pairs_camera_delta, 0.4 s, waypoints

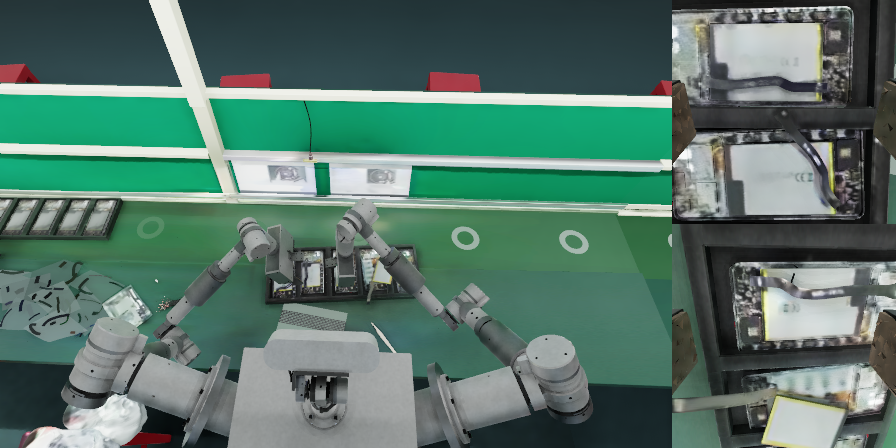R 24 148 1245, 0 46 89, -5 -89 45, 78. L -119 142 1259, 35 46 82, 5 86 -50, 78. Camera 1217, -1 -56 -83

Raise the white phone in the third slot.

R: position x=+4 y=+5 z=+6 rotation rx=-0.5 ry=+0.3 rz=+0.7 | L: position x=-3 y=+0 z=+3 rotation rx=+0.4 ry=+0.0 rz=+0.2
